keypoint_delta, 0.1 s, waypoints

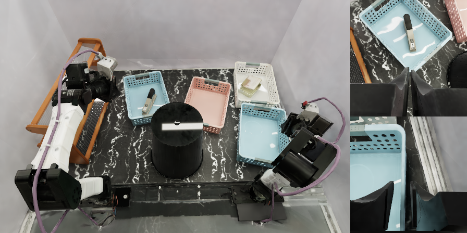R 504 783 489, 14 51 85, 97 10 -22, 26. L -231 591 532, 42 51 75, 88 -1 -48, 0. Camera 864, -1 82 57, 100 1 0

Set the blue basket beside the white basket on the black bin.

R499503501525504492474499504 L501500500503499499495499503
